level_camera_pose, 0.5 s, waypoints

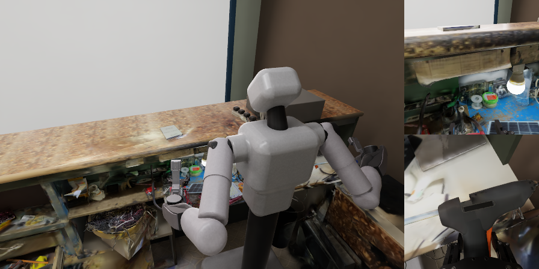R 838 881 1113, 2 82 56, 99 5 -10, 47. L -116 779 916, -5 26 96, 100 1 5, 70. Camera 961, 0 50 86, 100 0 0
R710720528502582556599505490047 L471695479495526596600501505070

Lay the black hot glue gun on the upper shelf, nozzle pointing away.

R697677525483555582598515510003
